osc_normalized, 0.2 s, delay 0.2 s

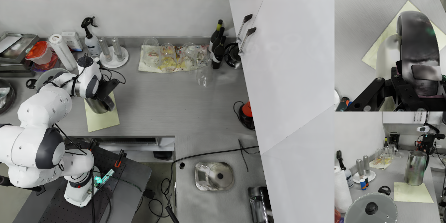R 417 85 268, 5 11 -99, -97 25 -2, 39. Camera -43 -504 1328, 42 16 -89, 35 -93 0

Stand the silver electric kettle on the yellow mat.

[0.001, 0.013, -0.104, -0.001, -0.003, 0.004, 1.00]
